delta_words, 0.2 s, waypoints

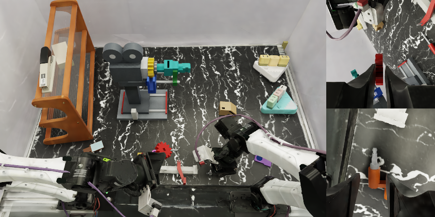R 169 898 278, -46 86 -21, -25 11 96, 40. L -30 708 253, 80 52 30, -50 85 -14, 12. Camera 921, -3 85 52, 100 4 0

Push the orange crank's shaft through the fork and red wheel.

R right 1 down 1 tipaway 0 close 1 L right 0 tipaway 0 close 11
